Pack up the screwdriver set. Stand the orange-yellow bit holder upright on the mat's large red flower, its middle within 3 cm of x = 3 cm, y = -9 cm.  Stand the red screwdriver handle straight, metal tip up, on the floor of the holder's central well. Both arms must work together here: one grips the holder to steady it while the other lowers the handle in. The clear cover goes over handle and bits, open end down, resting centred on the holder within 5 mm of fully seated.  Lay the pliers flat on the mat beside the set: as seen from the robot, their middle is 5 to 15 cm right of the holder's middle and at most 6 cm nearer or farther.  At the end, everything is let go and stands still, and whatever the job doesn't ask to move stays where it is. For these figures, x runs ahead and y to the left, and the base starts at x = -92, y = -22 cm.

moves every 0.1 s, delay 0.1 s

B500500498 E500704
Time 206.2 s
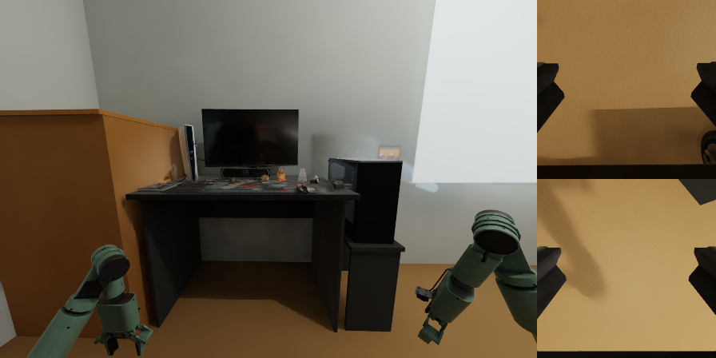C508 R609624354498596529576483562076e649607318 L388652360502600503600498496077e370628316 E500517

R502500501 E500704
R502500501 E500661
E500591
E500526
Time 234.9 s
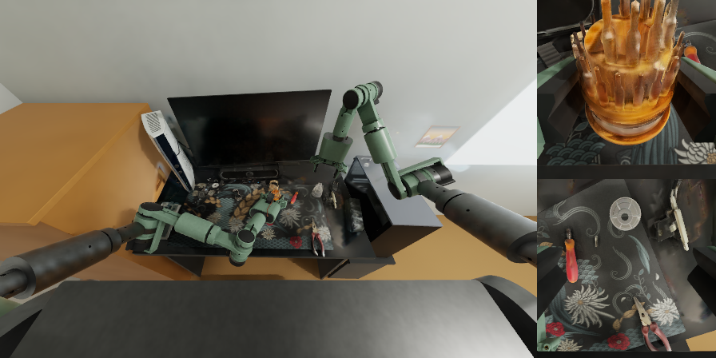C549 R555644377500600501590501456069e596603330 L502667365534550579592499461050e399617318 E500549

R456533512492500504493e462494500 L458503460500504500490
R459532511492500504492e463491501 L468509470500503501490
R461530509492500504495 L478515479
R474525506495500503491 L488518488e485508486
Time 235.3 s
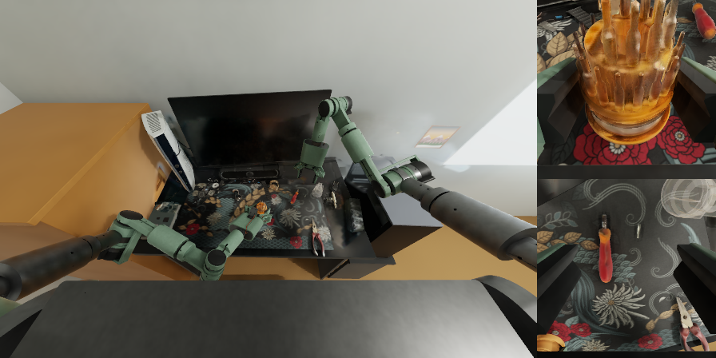C549 R537659383493599488590501456057e584600330 L488672352537550578590500457050e385621313 E500549

R486521503498500501494 L494518494e491507488
R495517501499500500494 L497515497
R499514500 L499511499
R500507500 L500505500
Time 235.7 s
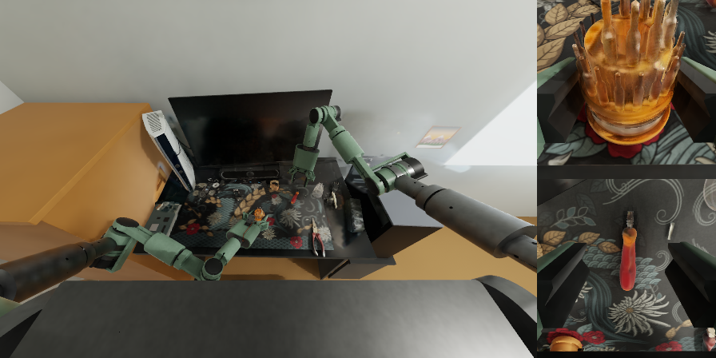C549 R535665384492599487589501455051e580599331 L487677350537551578590500457050e383623310 E500549

hold
hold
hold
R501500501500501500486 L500501500
R503500503500502500486 L500502500
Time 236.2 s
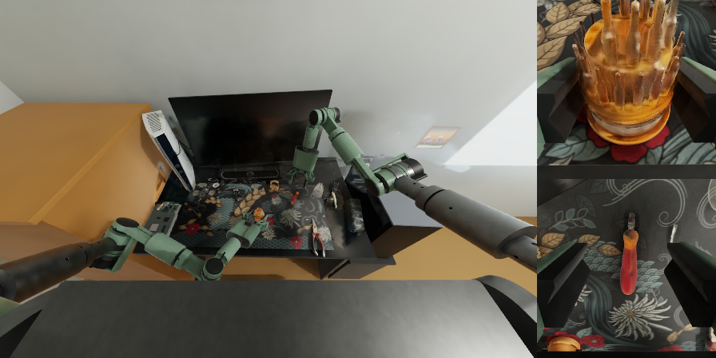C549 R535666383493599487589501455040e580599330 L487678351537550578590500457050e383623310 E500549

R504501503500502500480
R503502502500501500491
R502508501501501500494
R501514500
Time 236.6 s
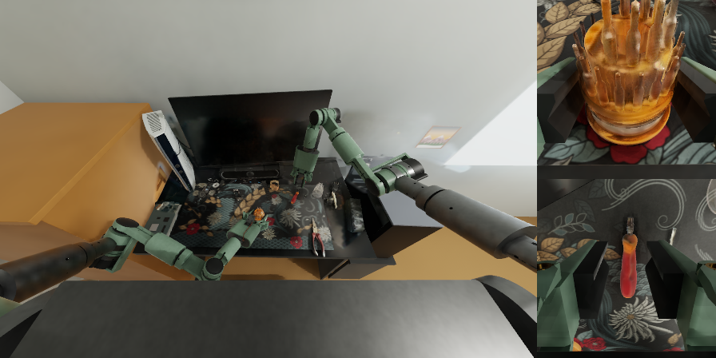C549 R535667384492599488589501454025e581600330 L487678351537550578590500457050e383623310 E500549

R500518498
R499519498
R499519498e493506493
R499519497e493506493
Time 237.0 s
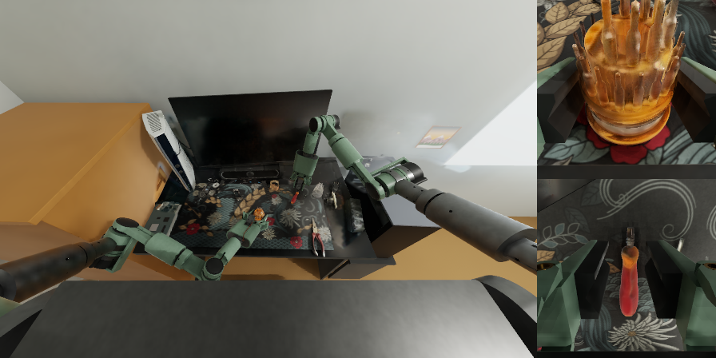C549 R536675384493599488588501453025e581602328 L487678351537550578590500457050e383623310 E500549

R499517496
R500514498
R500507499500500500475
R500502500500500500475
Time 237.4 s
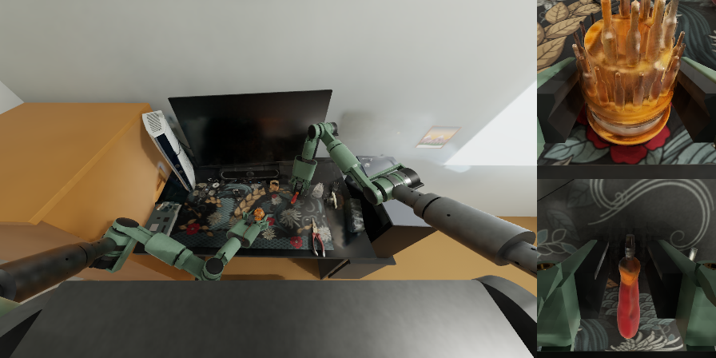C549 R535681383492599488588501453015e579604326 L487678351537550578590500457050e383623310 E500549

R500500500500501500485
R500499500500501500486
R500500500500500500486
R500500500499500500487
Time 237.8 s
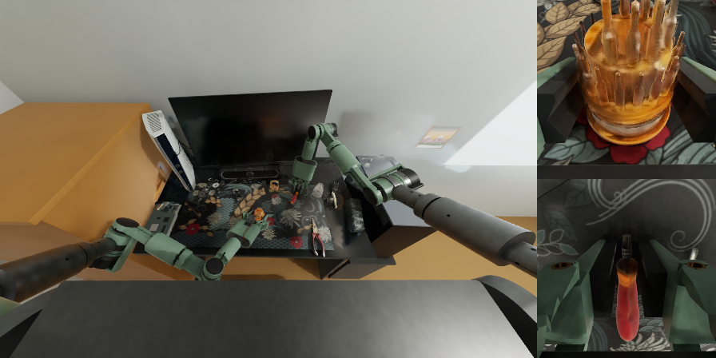C549 R535681383492599488588501453014e579604326 L487678351537550578590500457050e383623310 E500549

hold
hold
hold
hold
